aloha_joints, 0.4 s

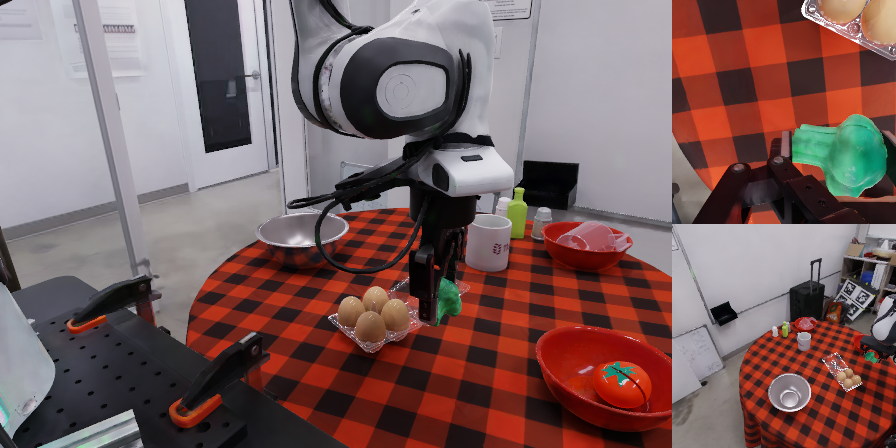R joints -21 29 -3 -139 6 170 55, 435 -196 120, 2 0 -100, 99 11 2, 63. Camera -16 -399 416, 73 59 -36, 62 -78 -3
[-0.368, 0.510, -0.045, -2.430, 0.102, 2.960, 0.959, 0.72]

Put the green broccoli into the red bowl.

[-0.552, 0.687, -0.021, -2.031, 0.007, 2.722, 0.606, 0.27]
